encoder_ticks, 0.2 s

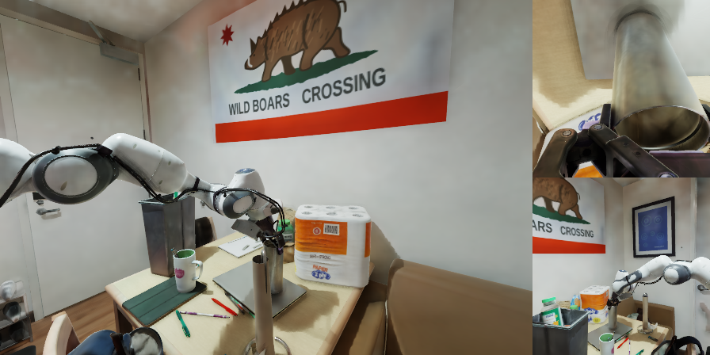R joints -4 51 -5 -69 7 141 -6, 845 -111 190, 36 -3 -93, 12 99 2, 80. Camera 230 -627 566, 74 66 -11, 66 -75 -2
2000,2624,1990,1264,2123,3657,1984,80

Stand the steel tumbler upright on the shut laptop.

2002,2656,1985,1311,2118,3652,1990,40
